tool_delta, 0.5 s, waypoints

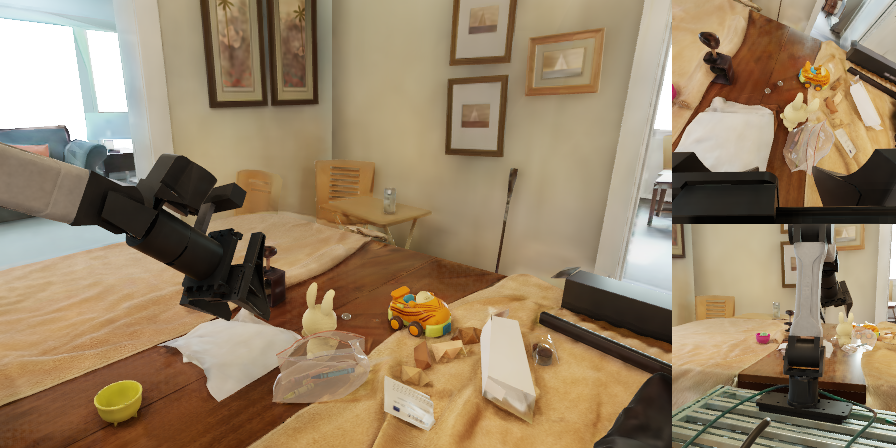R -132 297 550, 53 65 55, 84 -28 -47, 74. Camera 427, 0 28 96, 100 -1 0

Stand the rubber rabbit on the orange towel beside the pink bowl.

R522524527494527543499
